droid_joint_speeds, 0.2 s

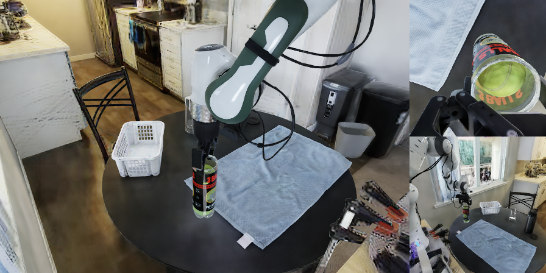R joints 19 40 7 -112 -5 153 -2, 546 266 240, 0 2 -100, -53 85 2, 76. Camera 63 635 744, 67 -51 -55, -60 -80 1

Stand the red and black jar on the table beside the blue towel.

[0.11, 0.13, -0.01, 0.11, -0.01, 0.02, 0.11, 0.59]
